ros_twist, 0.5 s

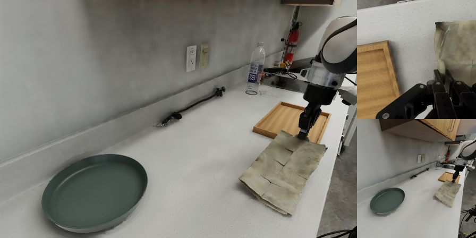R 444 -176 89, 3 11 -99, 12 99 11, 9. Camera 383 552 440, 55 -70 -45, -78 -63 3

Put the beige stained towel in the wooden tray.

twist: {linear: {x: -0.001, y: -0.001, z: -0.004}, angular: {x: 0.00, y: 0.00, z: 0.00}}
gripper: {position: 0.000}
